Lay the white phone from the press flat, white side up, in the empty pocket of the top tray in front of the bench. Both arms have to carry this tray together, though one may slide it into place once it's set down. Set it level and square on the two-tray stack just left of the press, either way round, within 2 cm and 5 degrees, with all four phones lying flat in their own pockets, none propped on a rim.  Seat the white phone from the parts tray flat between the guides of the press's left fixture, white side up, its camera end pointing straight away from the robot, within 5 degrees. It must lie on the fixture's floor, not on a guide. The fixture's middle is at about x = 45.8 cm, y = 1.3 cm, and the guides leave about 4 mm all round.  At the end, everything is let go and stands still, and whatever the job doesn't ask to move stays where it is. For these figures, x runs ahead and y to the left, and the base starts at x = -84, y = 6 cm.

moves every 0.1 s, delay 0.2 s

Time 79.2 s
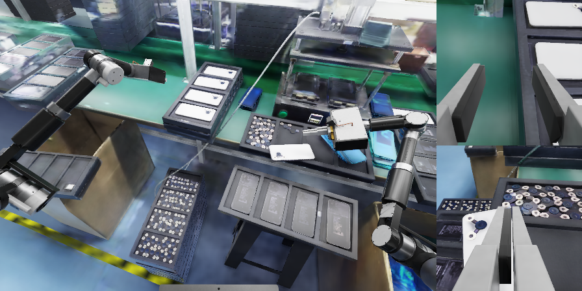C550 R575637375410539520522501598000e606638286 L444620433533563571593491465030e375607310 E500550

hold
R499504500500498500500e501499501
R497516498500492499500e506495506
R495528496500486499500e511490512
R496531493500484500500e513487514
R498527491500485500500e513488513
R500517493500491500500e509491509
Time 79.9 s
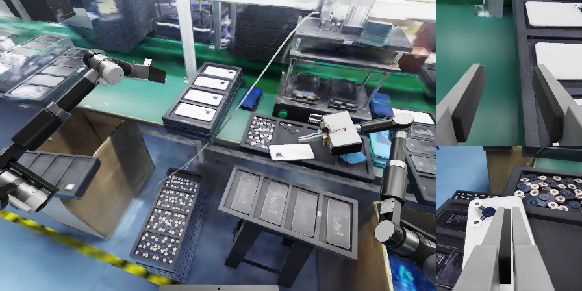C550 R572648372408539503503500600000e608635289 L444620433533563571593491465030e375607310 E500550

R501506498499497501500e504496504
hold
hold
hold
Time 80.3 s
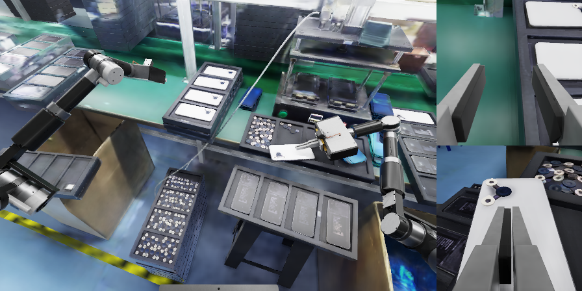C550 R572652371408538495495501600000e611633292 L444620433533563571593491465030e375607310 E500550

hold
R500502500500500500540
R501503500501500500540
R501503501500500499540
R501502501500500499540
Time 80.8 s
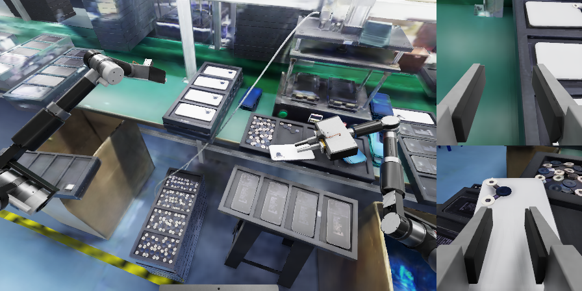C550 R573653371408539495495500600040e611633292 L444620433533563571593491465030e375607310 E500550

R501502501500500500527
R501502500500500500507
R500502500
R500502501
